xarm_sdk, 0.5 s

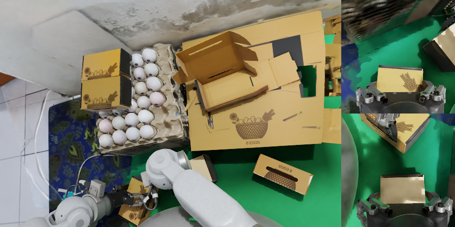R 278 155 44, -11 23 -97, 91 43 0, 97. L 227 300 49, 21 -15 -97, -19 -98 11, 89. Camera 317 -200 974, 18 40 -90, 9 -92 -39
right.set_servo_cartesian([277.9, 155.4, 44.3, -179.9, -14.9, 115.1])
right.set_gripper_position(850)
left.set_servo_cartesian([226.5, 300.5, 48.8, 173.4, -13.7, -9.4])
left.set_gripper_position(779)

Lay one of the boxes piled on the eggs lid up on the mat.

right.set_servo_cartesian([277.9, 155.3, 44.3, -179.8, -14.9, 115.1])
left.set_servo_cartesian([228.2, 299.5, 44.0, 173.4, -13.7, -9.5])
left.set_gripper_position(741)
